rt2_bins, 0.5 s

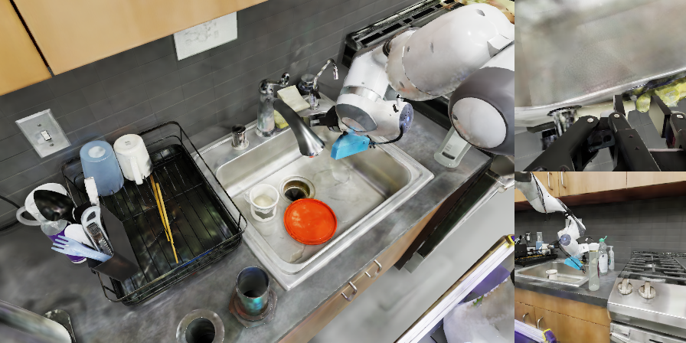R 680 -79 158, 81 7 -58, 10 96 26, 31. Camera 134 514 875, 51 -37 -78, -59 -81 0

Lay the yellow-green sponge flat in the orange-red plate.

0 126 146 133 109 136 150 1
